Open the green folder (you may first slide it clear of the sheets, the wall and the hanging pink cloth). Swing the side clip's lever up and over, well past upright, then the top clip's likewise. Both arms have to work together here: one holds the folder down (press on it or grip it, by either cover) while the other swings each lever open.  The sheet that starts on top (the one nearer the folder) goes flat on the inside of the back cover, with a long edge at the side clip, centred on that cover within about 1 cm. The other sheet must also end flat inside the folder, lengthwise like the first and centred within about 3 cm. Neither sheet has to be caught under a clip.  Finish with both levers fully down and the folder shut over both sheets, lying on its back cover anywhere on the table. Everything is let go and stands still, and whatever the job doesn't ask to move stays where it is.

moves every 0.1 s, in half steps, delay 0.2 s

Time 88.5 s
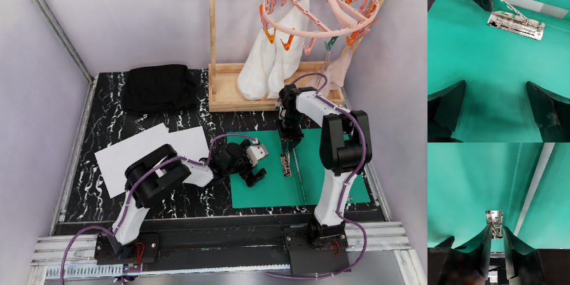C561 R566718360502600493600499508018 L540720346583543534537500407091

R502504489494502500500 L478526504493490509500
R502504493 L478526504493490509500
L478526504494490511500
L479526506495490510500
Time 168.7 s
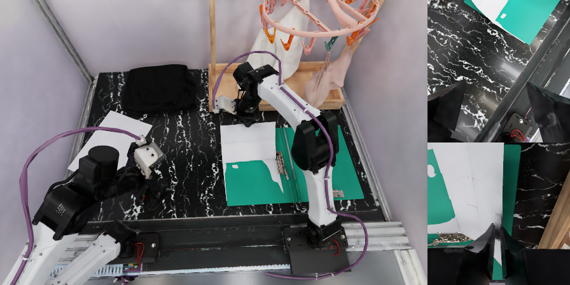C561 R526700377476597500495498600008 L463662313565557550561500421091

R498504501
hold
R498504501
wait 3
R501504502
hold
R499526515
R498546527498500501492
R499568535
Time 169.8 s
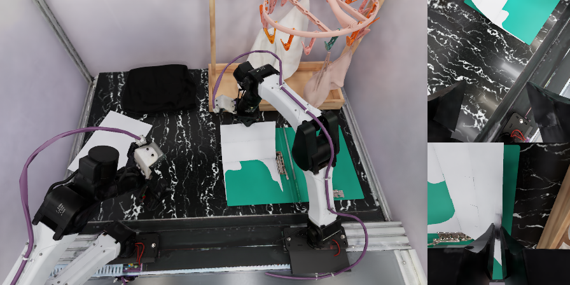C561 R526699377475597501495498600008 L463662313565557550561500421091

R500588539493500498492
R501578530493500498492
R498572522494500500492
R496560517
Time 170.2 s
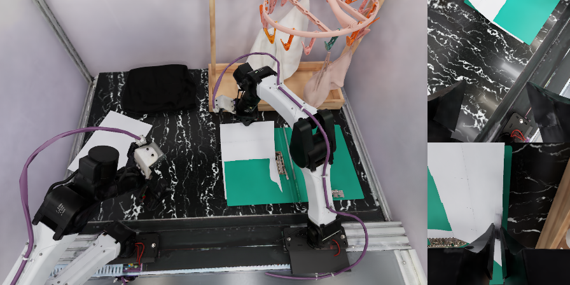C561 R526705381475597501495498600008 L463662313565557550561500421091

R496556517496498501492
R499564509494498500492
R503568503489500498492
R503562501491500499492
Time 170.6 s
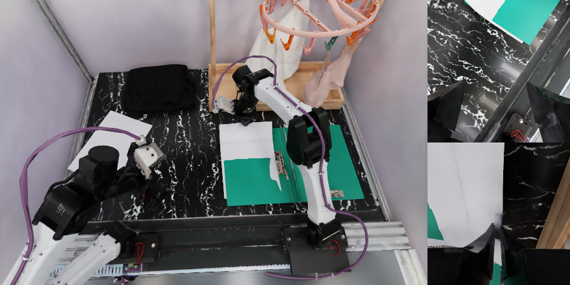C561 R525710385475597502495497600008 L463662313565557550561500421091

R503554497491500499492
R503546497491500499492
R503550492491500499492
R505554490489498498492
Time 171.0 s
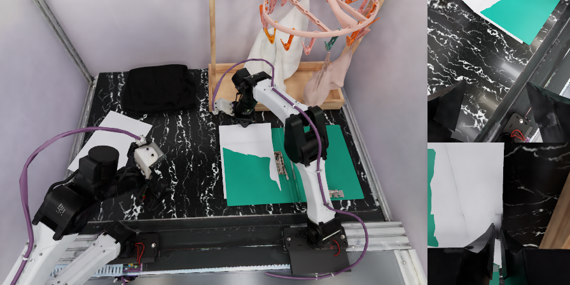C561 R525714386474597502495497600008 L463662313565557550561500421091

R506558489490498497492
R508556486489498498492
R509552484489500498492
R509546484489500498492
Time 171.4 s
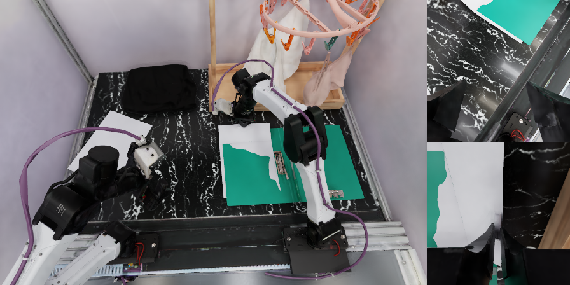C561 R525716387474597502495496600008 L463662313565557550561500421091

R509544484488500496492
R508542482488500496492
R508542482488500496492
R509538484488500496492
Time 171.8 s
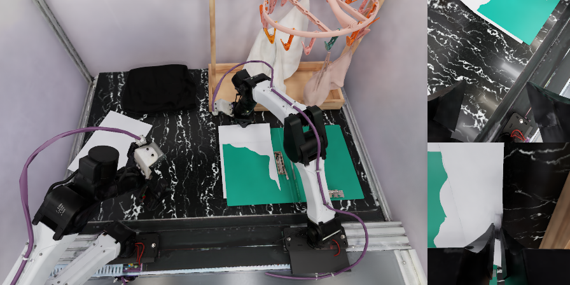C561 R525717387474596502495496600008 L463662313565557550561500421091

R508528486492500497492
R503512492
R500498496
R499492503
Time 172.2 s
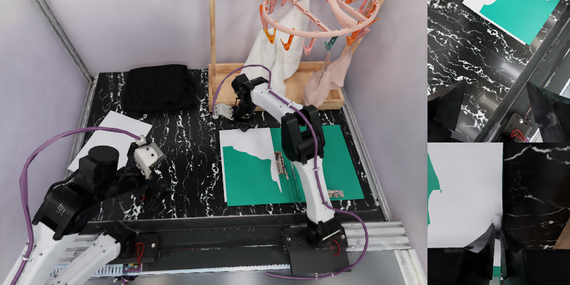C561 R526723385475597497495502600008 L463662313565557550561500421091

R497490503
R497490503
R497490503
R497492503
R497492503
R499492503
R500492504
R500492504
R501486502
R503482501
R509482501
R515482501
R515484501
R518488497
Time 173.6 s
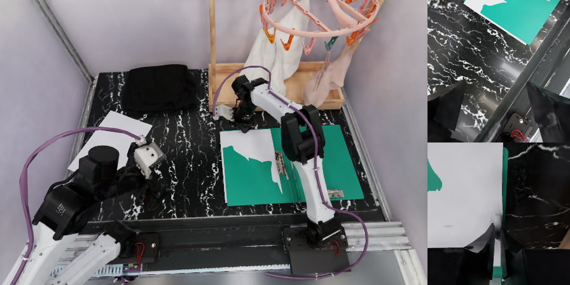C561 R526723384476597497495502600008 L463662313565557550561500421091

R518492497
R517494495
R516494498
R512492498
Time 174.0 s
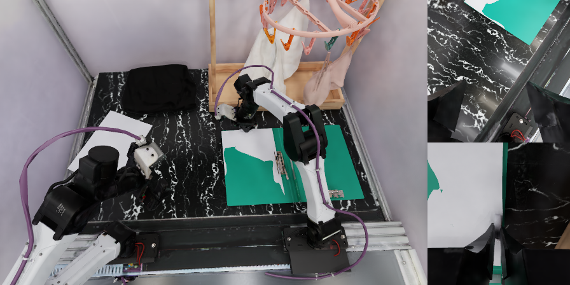C561 R528722385476597497495502600008 L463662313565557550561500421091

R508490499
R506490498
R504492499
R504492499
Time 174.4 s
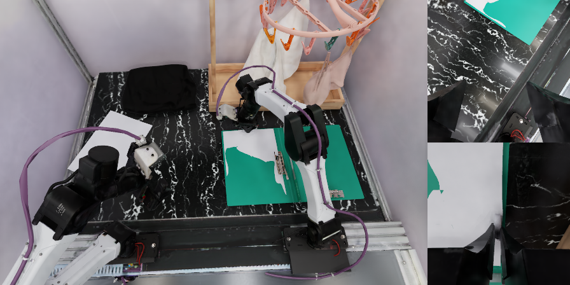C561 R529722384476597497495502600008 L463662313565557550561500421091

R504492499
R503494501
hold
hold
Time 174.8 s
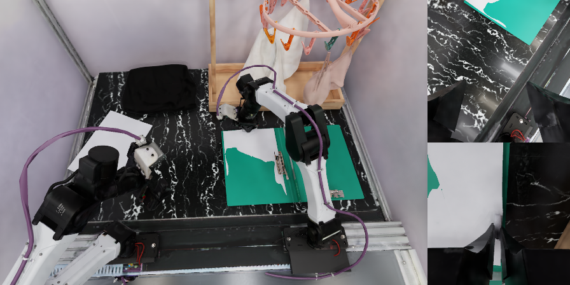C561 R530721384476597498495501600008 L463662313565557550561500421091

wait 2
R502506495
R507508491
R507512491
R505510496
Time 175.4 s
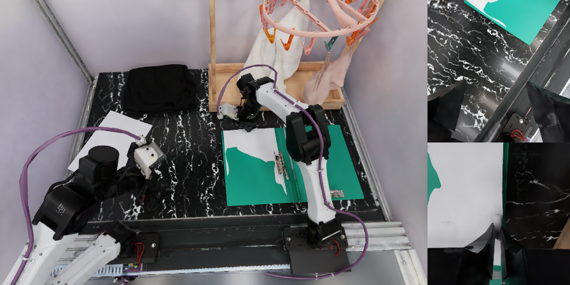C561 R530721384476597498495501600008 L463662313565557550561500421091

R501504502
hold
R501500502501500502514
R501500502501500502510
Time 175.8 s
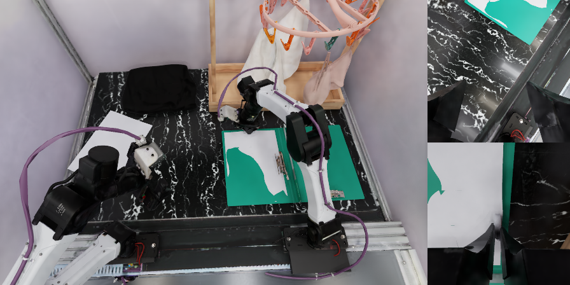C561 R531723383476597497495502600008 L463662313565557550561500421091

R501500502501500502509
hold
hold
hold
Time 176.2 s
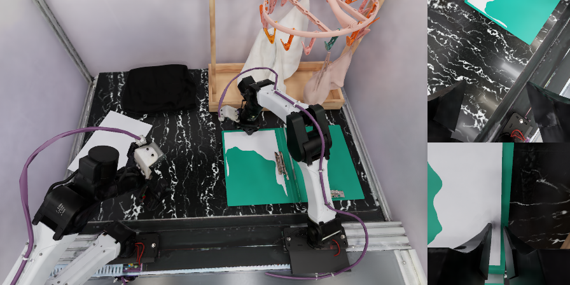C561 R531723383475597497495502600018 L463662313565557550561500421091

R497480499
R499464498
R499442498
R500424500
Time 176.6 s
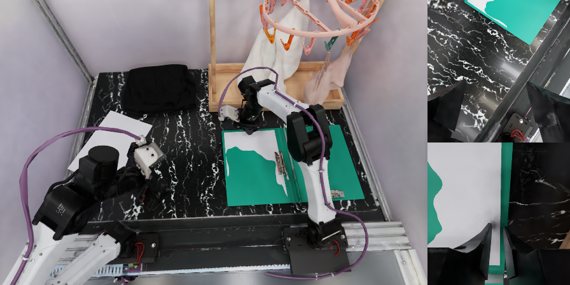C561 R531722383475597498495501600018 L463662313565557550561500421091

R497408503
R498404501
R500430496
R503460490
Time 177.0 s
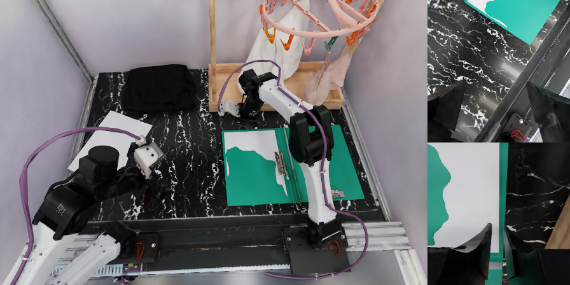C561 R530713384474597499495500600018 L463662313565557550561500421091

R504484488494500496500
R503494490494500496500
R501494497
R500494500
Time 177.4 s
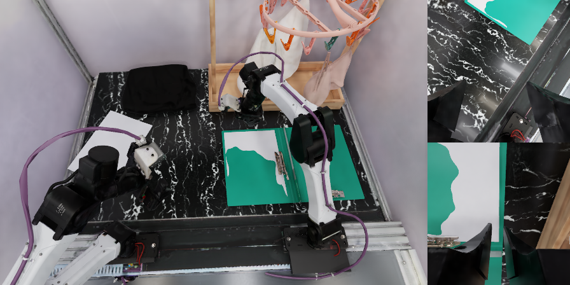C561 R530707384474597498495500600018 L463662313565557550561500421091

hold
R500506500
R502510499
R503510501
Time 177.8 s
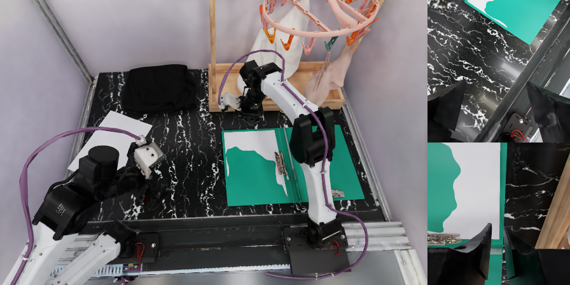C561 R530705384474597498495500600018 L463662313565557550561500421091

R503512501
R503512501
R503512501
R503510501
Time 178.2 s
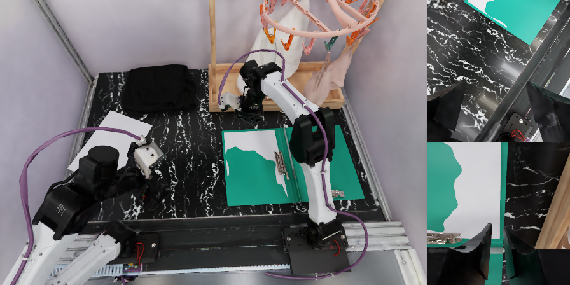C561 R531705384474597498495501600018 L463662313565557550561500421091

R503506501
hold
hold
hold
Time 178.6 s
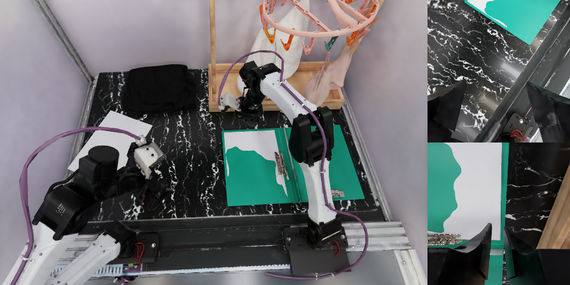C561 R531706384475597497495502600018 L463662313565557550561500421091

R530476482503518514500 L475514523497476503493
R558452462504536526500 L446528544491454505493
R585434443506552538500 L422542565488434507488
R591400452516562547500 L411550573483424507492
R579400465526560550500 L411552575483422507487
R570426464525554548500 L412552577483422507492
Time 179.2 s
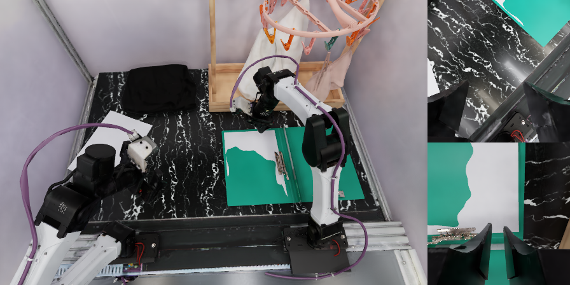C561 R542705376470595498511506599018 L455665318552560560576499435080

R569458462522550545500 L410552578485420506487
R573476461521548543500 L408550579487418505492
R576478464524546540500 L404548572489416504487
R580472469528546539500 L401546566491416504492
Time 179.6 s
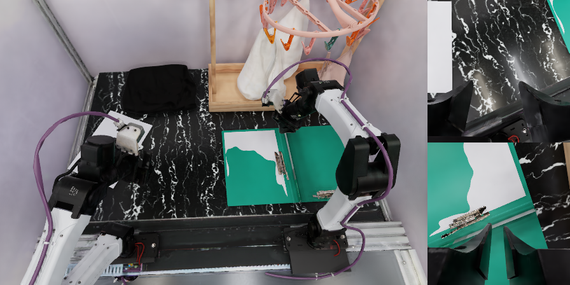C561 R558694368456588519540500592018 L442673328525569568595498467066

R579468471532544537500 L392550548493412503489
R578468470532542537500 L386552534494410500494
R579472467530540538500 L380556517495408498492
R579472465530538538500 L377556505497408497495
